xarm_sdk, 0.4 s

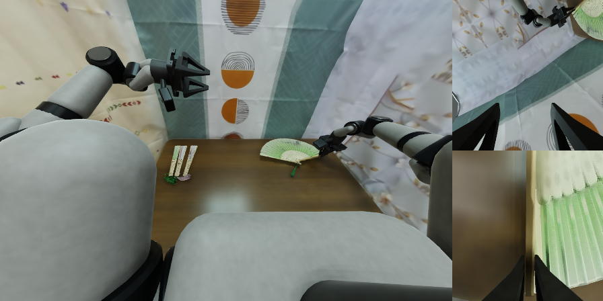R 511 -451 38, -3 8 -100, 95 30 -1, 9. L 463 116 414, 8 -98 -18, 40 20 -89, 49. Base. Camera 63 58 533, 70 0 -72, -1 -100 0
right.set_servo_cartesian([511.0, -451.0, 38.3, -179.6, -5.2, 107.6])
right.set_gripper_position(88)
left.set_servo_cartesian([463.0, 115.9, 413.8, -101.5, 24.3, -179.9])
left.set_gripper_position(462)
base.move(0.0, 0.0, 0.0)

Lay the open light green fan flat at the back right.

right.set_servo_cartesian([513.9, -444.1, 25.9, -179.2, -5.7, 108.2])
right.set_gripper_position(223)
left.set_servo_cartesian([463.1, 116.0, 414.0, -101.5, 24.4, -179.9])
left.set_gripper_position(470)
